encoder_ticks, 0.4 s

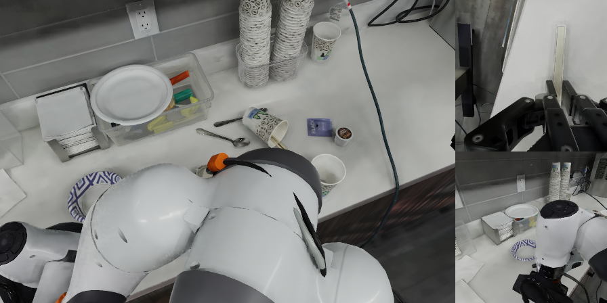R joints 1 19 33 -130 -21 145 135, 440 304 13, 1 -1 -100, 100 8 1, 14. Camera 99 131 907, 42 -31 -85, -58 -81 0
2055,2264,2426,568,1807,3696,3580,14

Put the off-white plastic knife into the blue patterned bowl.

2025,2199,2464,567,1884,3647,3526,0
